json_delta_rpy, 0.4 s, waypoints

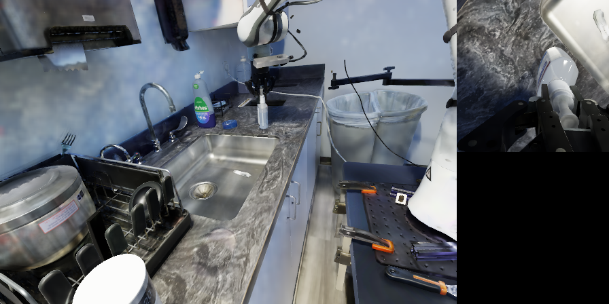R 518 -395 141, 1 1 -100, 78 63 1, 27. Camera 294 536 402, 36 -81 -46, -93 -34 -14

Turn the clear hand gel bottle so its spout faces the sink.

{"arm": {"position": {"x": -1.4, "y": -4.1, "z": 9.9}, "rotation": {"roll": -0.2, "pitch": 0.9, "yaw": -0.2}, "grip": 0.00}}
